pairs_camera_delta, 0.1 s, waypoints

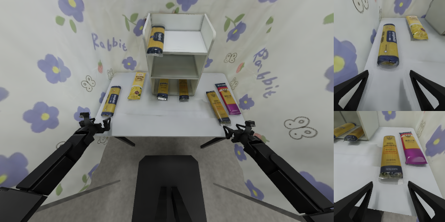R 389 95 564, -12 -49 87, 99 -11 8, 81. L -406 53 581, -3 -50 87, 100 -2 2, 95. Base. Camera 587, 1 -50 -87

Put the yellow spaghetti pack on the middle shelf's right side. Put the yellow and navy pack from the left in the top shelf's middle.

R: position x=-1 y=-1 z=+1 rotation rx=-0.3 ry=-0.2 rz=-0.2 grip=+14 | L: position x=+0 y=+1 z=+3 rotation rx=+0.4 ry=+0.4 rz=+0.2 grip=+1
